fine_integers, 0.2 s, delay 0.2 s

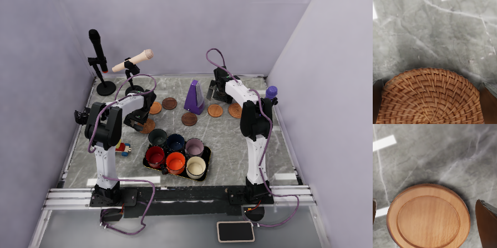R 518 -209 56, 48 -13 -87, -31 -95 -3, 88. L 384 239 17, 11 51 -86, 98 -21 0, 84. Camera -124 7 858, 51 -3 -86, -2 -100 2
51850,-20904,5563,29489,-4868,7826,8835,38446,23946,1746,-21281,-17237,-5968,8371

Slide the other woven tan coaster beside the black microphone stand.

51843,-20907,5555,29490,-4856,7822,8900,39090,16313,1480,-24043,-16269,-4146,8322
